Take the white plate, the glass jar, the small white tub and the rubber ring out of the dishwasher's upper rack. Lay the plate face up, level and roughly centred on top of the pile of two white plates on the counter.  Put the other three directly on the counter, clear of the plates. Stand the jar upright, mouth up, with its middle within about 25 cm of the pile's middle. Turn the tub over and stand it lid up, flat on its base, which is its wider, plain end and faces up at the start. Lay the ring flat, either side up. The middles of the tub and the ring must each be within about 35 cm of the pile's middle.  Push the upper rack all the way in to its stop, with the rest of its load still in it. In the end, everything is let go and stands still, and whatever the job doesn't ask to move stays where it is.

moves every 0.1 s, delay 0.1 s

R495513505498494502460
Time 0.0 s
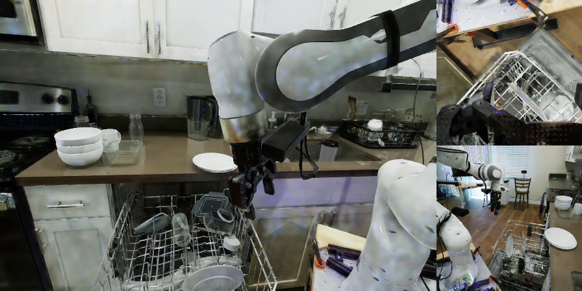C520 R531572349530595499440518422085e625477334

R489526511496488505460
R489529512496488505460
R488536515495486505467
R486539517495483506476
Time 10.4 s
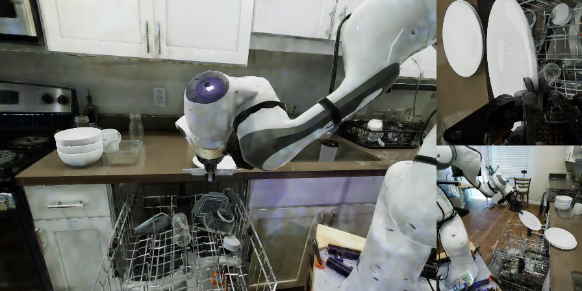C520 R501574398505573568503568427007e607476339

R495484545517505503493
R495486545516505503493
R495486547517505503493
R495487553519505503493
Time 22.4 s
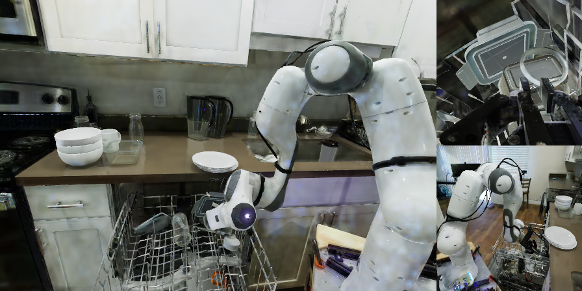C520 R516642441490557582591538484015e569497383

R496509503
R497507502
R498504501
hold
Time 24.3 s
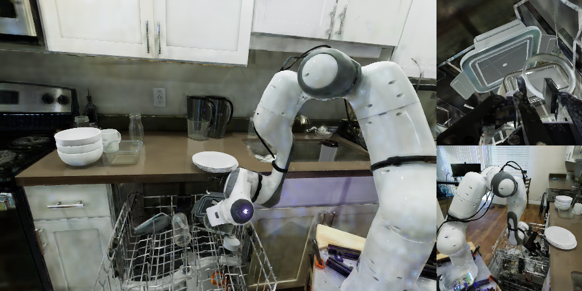C520 R516646452490558581592537485022e568501387

R495523531
R494523529
R493522528
R493523523
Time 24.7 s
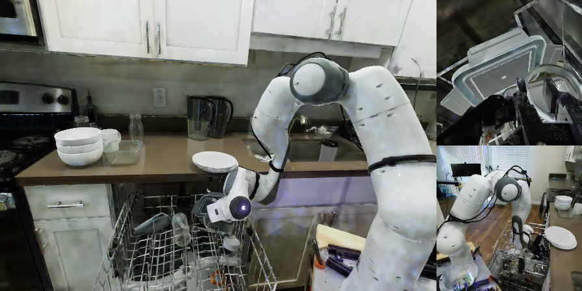C520 R516650460490558581592537485022e568505392

R493523518
R492522514
R493519510
R493518508
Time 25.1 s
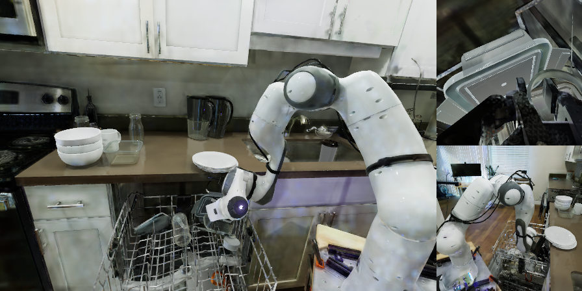C520 R515654464490558581592537485022e566509395

R494517507
R494517507
R495517507
R495516506
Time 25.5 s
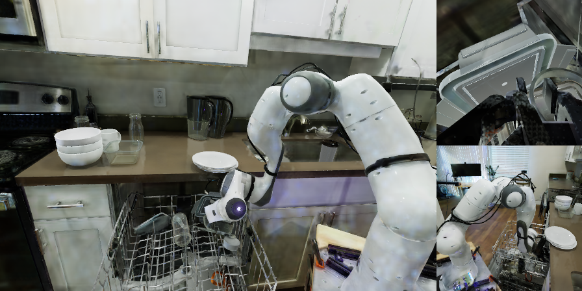C520 R514656466490558581592537485022e565512396

R496514505
R497511504
R497509503
R498508502
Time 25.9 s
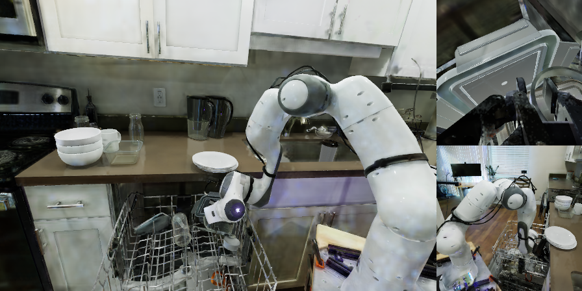C520 R514658467490558581592537485022e565514397

R498508502
R498508502
R498507502
R499505502
R499503501
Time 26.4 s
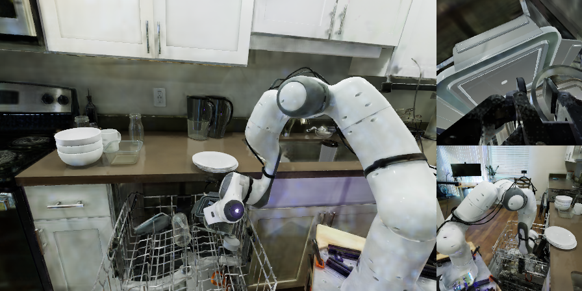C520 R513660467490558581592537484022e564515398

hold
hold
hold
hold
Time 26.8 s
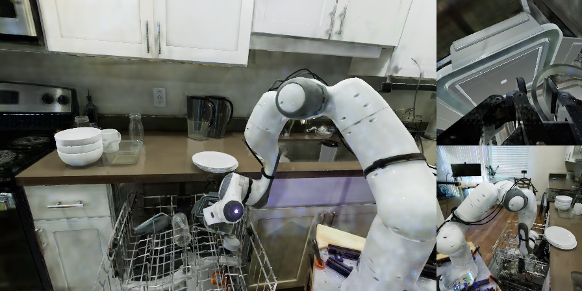C520 R513660467490558581592537484022e564516398

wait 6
R501498499500500500478
R501498499500500500478
R501498499500500500481
R501498499500500500490
